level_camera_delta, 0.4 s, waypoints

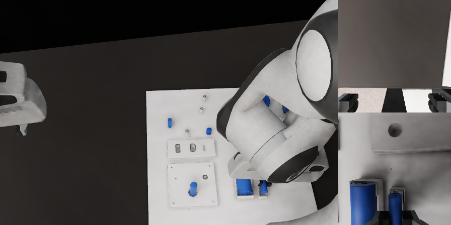R 217 924 432, -20 98 -5, 98 20 4, 13. L -304 655 399, 0 100 -2, 99 0 16, 78. Camera 963, 0 83 56, 100 0 0

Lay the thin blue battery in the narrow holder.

R500504499500500500494
